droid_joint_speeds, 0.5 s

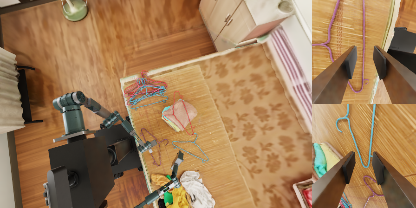R joints -76 80 72 -74 31 55 51, 567 -177 99, 42 36 -83, -55 -62 -55, 30. L joints -99 -109 153 -73 -11 84 15, 302 -52 106, -12 -23 -97, -97 -18 16, 28. Camera 425 119 1401, 5 17 -99, 96 -28 0

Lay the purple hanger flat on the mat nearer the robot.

[0.00, 0.00, 0.00, 0.00, 0.00, 0.00, 0.00, 0.62, 0.00, 0.00, 0.00, -0.05, -0.01, 0.04, -0.01, 0.64]
